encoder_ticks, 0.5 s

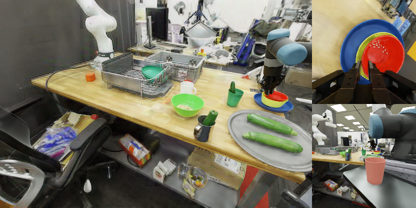R joints -219 -54 103 -144 -106 -20, 533 -344 89, -10 -28 -95, -32 -90 30, 14. Camera 181 519 454, 74 -39 -54, -46 -89 2
-440,1436,3218,404,838,1824,14

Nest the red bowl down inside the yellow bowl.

-436,1389,3209,457,838,1828,54
